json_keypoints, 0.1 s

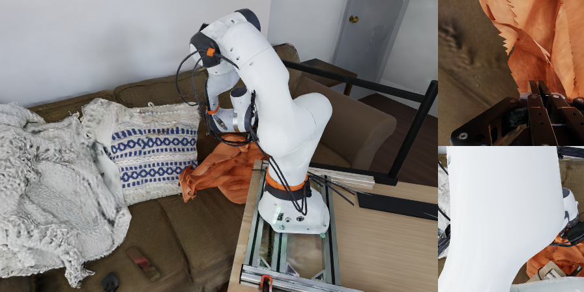R 510 144 226, 40 -22 -89, -86 24 -45, 5. Camera -672 38 1041, 78 20 -59, 24 -97 0
{"arm": {"points": [461.4, 170.0, 333.0, 520.6, 140.5, 232.1, 498.9, 146.7, 220.7]}}

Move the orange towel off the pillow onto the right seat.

{"arm": {"points": [507.5, 141.3, 319.0, 572.4, 102.1, 225.4, 556.8, 108.1, 214.3]}}
